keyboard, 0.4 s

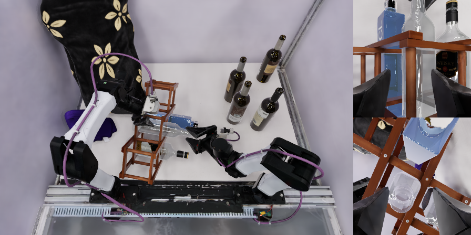R 33 844 398, -54 26 80, -2 95 -32, 63. L -112 753 427, 78 62 -7, -21 15 -97, 53. Camera 968, -2 87 49, 100 3 0

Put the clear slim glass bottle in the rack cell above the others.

R> d33 r21 s9 k1 q1 L> a12 r7 s9 k2 e1 z6
